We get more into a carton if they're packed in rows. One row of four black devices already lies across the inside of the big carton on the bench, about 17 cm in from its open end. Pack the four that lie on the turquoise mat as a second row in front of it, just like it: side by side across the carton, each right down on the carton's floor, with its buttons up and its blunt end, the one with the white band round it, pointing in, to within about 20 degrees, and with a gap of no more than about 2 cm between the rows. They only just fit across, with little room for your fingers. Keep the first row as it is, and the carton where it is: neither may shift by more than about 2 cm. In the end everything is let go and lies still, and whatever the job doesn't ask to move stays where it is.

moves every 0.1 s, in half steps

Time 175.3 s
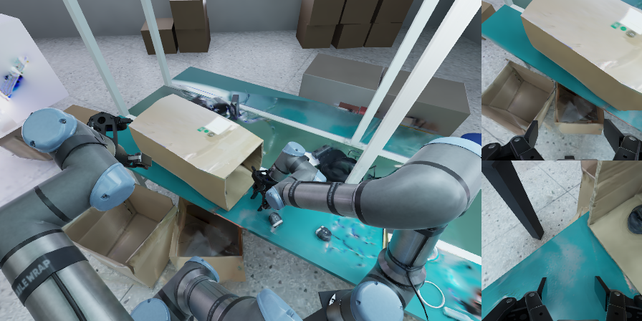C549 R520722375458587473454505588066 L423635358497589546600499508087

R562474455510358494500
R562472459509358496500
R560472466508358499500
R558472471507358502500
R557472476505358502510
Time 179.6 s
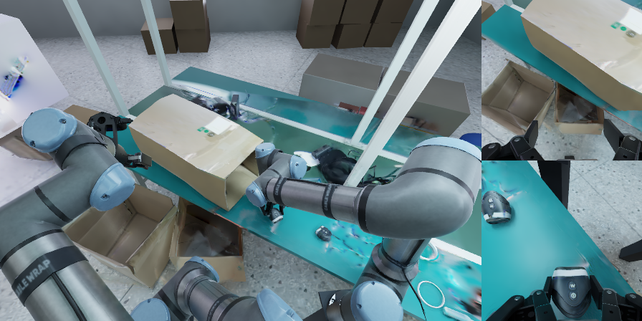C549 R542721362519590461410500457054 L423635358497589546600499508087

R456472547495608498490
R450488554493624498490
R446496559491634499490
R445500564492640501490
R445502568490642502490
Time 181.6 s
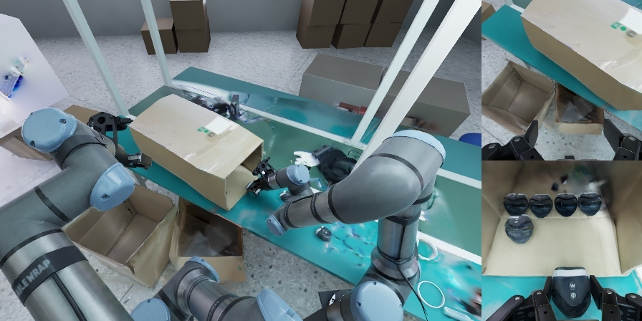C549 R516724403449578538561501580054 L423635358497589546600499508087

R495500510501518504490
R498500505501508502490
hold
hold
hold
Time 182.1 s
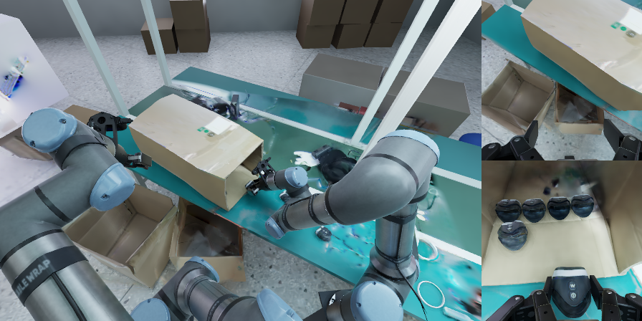C549 R515724404451577541565501576054 L423635358497589546600499508087

hold
R487502518503506497490
R476502537505510496490
R454502571509518490490
R437502597512524487490
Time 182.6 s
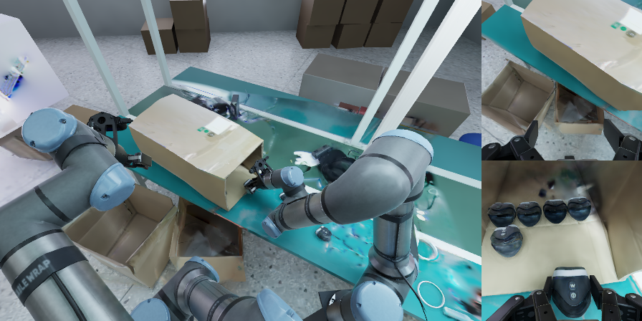C549 R513724408454577544568499573054 L423635358497589546600499508087

R426500610512524487490
R419500612511520489490
R422502605508514493490
R425504595505508496490
R439510575
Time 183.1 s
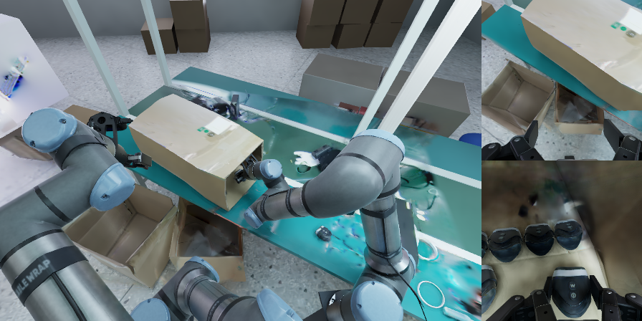C549 R501725424462576552574492566054 L423635358497589546600499508087

R454516558
R468516540500500500514
R480514527500500500505
R489510517500500500505
R495506510500500500505
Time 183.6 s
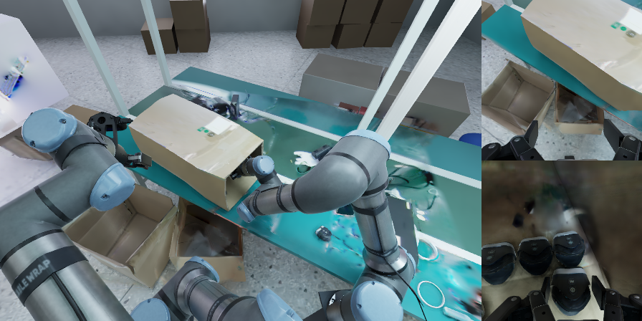C549 R496727430463576553575491566059 L423635358497589546600499508087

R498504505
hold
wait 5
R510488488
R520476473
R547478443500498500500
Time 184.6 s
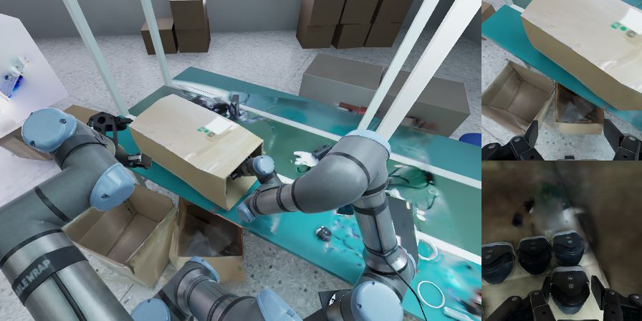C549 R497727429463576553575491566058 L423635358497589546600499508087

R569480418498496501500
R600484391497486503500
R621486370494478507500
R646482367493480509506
R663478367493486509506
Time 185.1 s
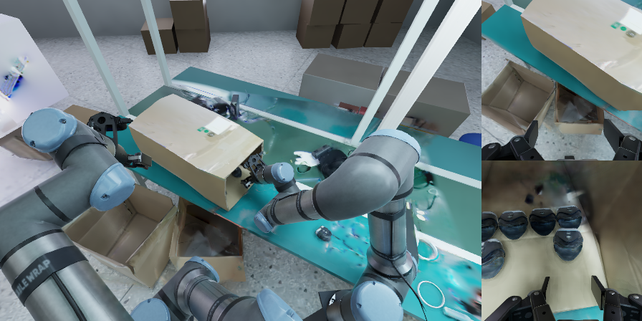C549 R513725414458577548570494571058 L423635358497589546600499508087

R678472378495498508506
R688468387496512506506
R694466396498516505500
R697464399497520503500
R687466407497516503511
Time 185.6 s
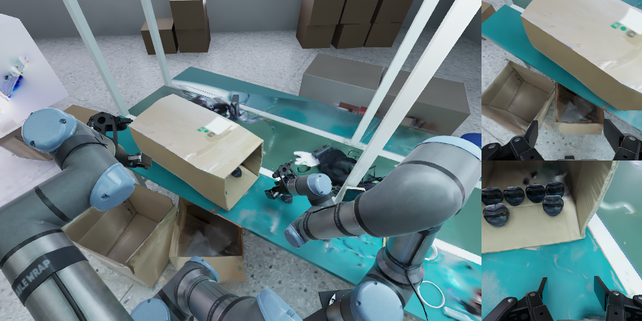C549 R541720397458577548573498568065 L423635358497589546600499508087

R678468410497514503511
R645474425499508503511
R616480439499506503511
R576486458
R546492474
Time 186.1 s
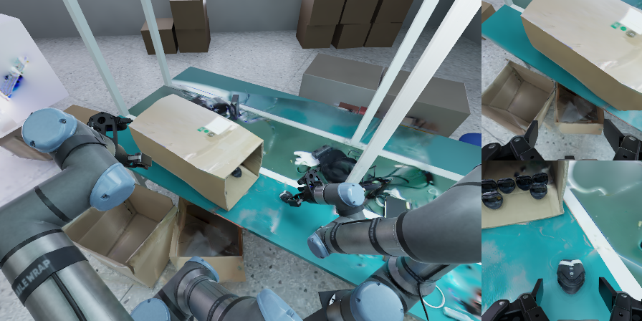C549 R561716387459577549576500565076 L423635358497589546600499508087

R523496487
R510498494
R506498498
hold
hold
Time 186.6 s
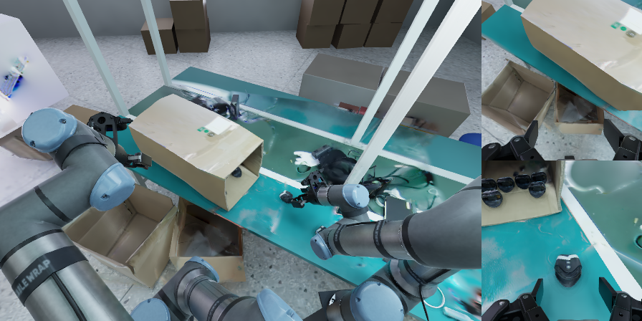C549 R564716386459577549577500564076 L423635358497589546600499508087

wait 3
R490514508
R483528517
R473548530
R464562541
R461568545
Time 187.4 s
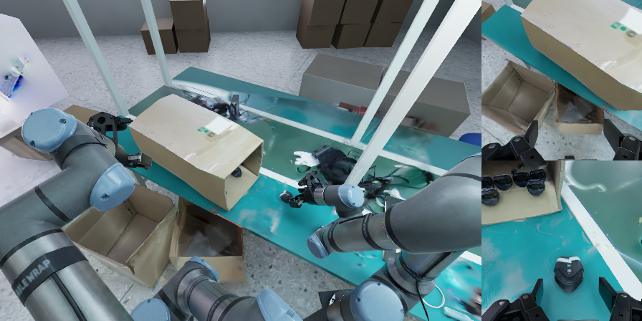C549 R561721388459577549576500564076 L423635358497589546600499508087

R460570547500502500500
R464564541
R469556537
R478536526500502500464
R487518516500502500464
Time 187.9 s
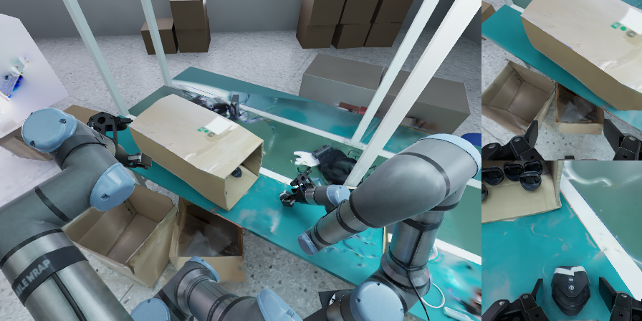C549 R557729394459577549577500564076 L423635358497589546600499508087

R493506509500500500464
R497500503
R499500503500500500478
R498500501500500500486
R498500501500500500486
R499478498500500500486
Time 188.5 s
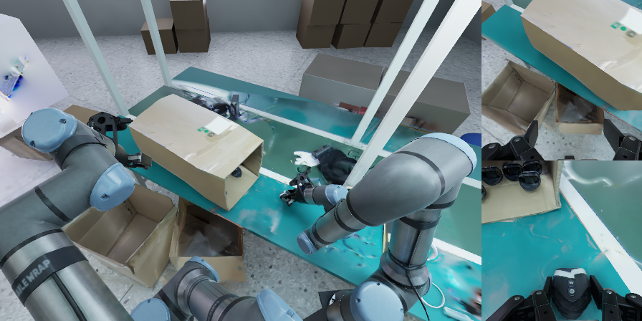C549 R556730395459577549577500564054 L423635358497589546600499508087

R501456497
R485432495500498500490
R470416494500496500490
R421432500500488500490
R378450506500482500490
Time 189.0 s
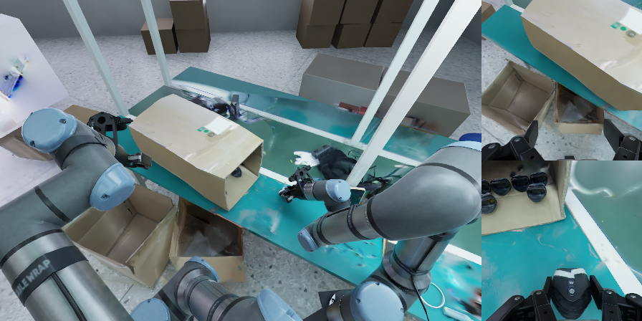C549 R552721394458577548576500565054 L423635358497589546600499508087

R333480512501476502490
R303504518499472503490
R297522518499470503490
R298536520498470501490
R330536516498474501490
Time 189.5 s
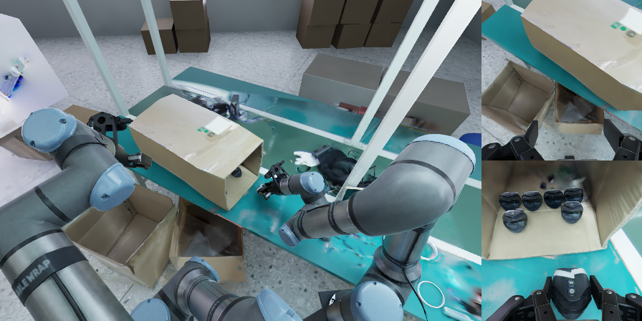C549 R525721397451577542566501575054 L423635358497589546600499508087

R363534512498478501490
R409524507500486500490
R444516504500490500490
R468510501
R483506500
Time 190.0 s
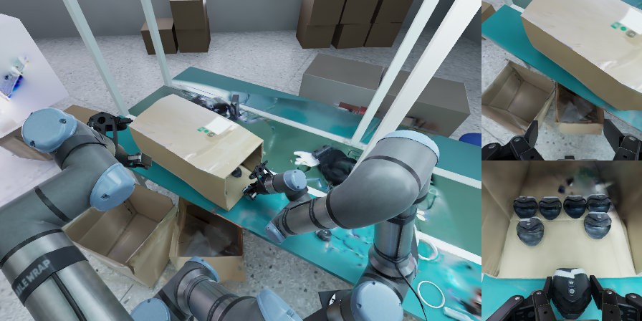C549 R512724398448577538560501580054 L423635358497589546600499508087

R491504499
R496502500
hold
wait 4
R483500511
R466500524502502499490
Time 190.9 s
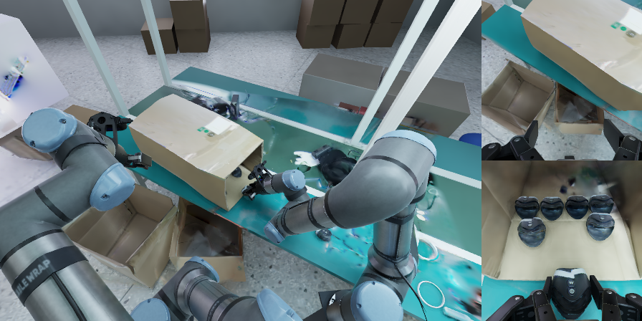C549 R510724398448577537559501581054 L423635358497589546600499508087

R437500541503502497490
R413502559505502496490
R404502567505502496490
R400502568
R405502566
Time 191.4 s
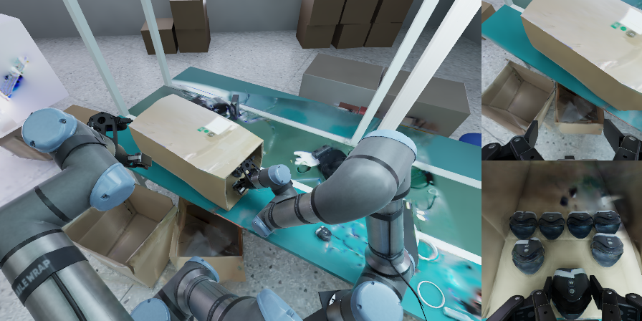C549 R498724407449576539560499580054 L423635358497589546600499508087

R411502564
R428510558
R443516552
R469516548501502497490
R493514548503504497490
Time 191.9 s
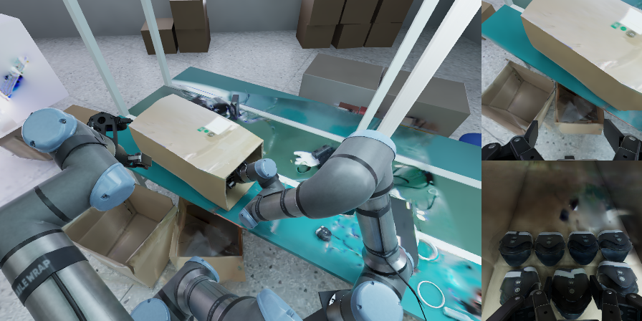C549 R488726415449576540560498580054 L423635358497589546600499508087

R512510547503506497490
R523508549505508496490
R528506545505508496490
R530504544505508496490
R524504534503506497490
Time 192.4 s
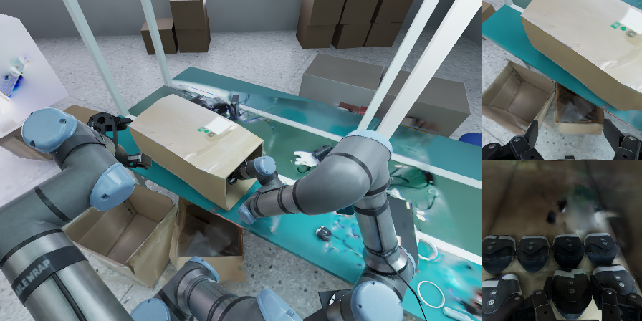C549 R490727422452576543563495578054 L423635358497589546600499508087

R517502523
R501502497496498501490
R484502474491492505490
R468502450486484509490
R455500432483480511490
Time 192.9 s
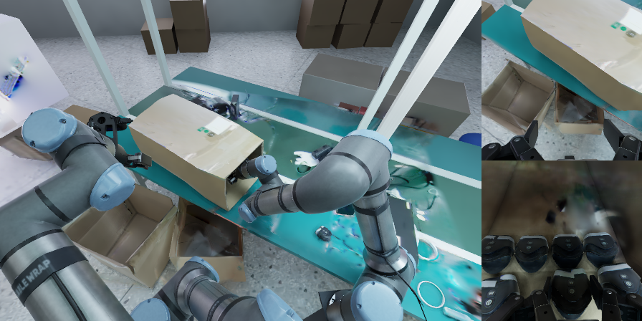C549 R489727421450577540561498579054 L423635358497589546600499508087

R456500429485484510490
R457498433490488508490
R464498445493492505490
R470498456
R479498467498498501514
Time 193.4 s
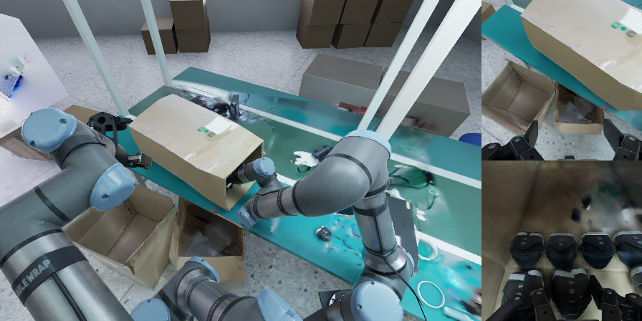C549 R483727412445577533556504583054 L423635358497589546600499508087

R484496476498500501505
R492496486500500500505
R495496491500500500505
R499498496
hold
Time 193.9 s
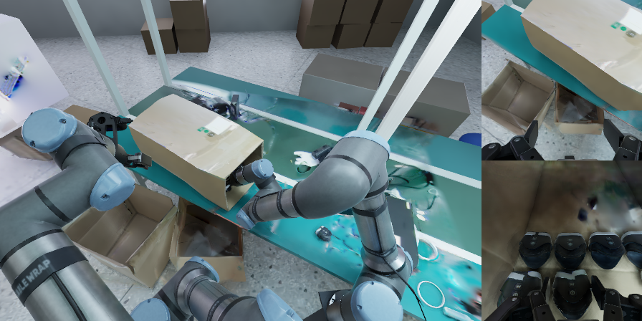C549 R482727409445577532555505583059 L423635358497589546600499508087

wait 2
R517486489
R533474479
R573476455
R608482435
R647486414499504498500
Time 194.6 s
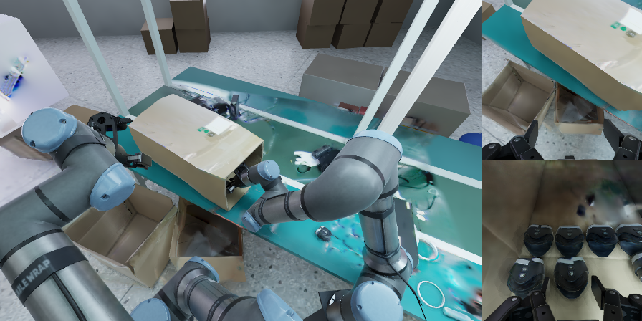C549 R487725406445577532555505583059 L423635358497589546600499508087

R675488399499506496500
R695484389492512486506
R708480384486518475506
R716478383477524464506
R720478381471528458506
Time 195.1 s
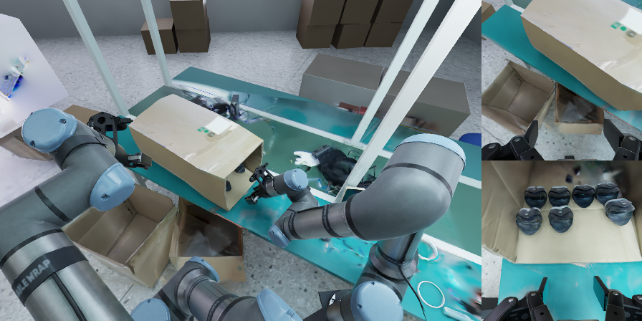C549 R517721388454583532561504579064 L423635358497589546600499508087

R722476381466528455500
R722476381463528454500
R723476378464526456500
R723474378463524459500
R722474376464520462500
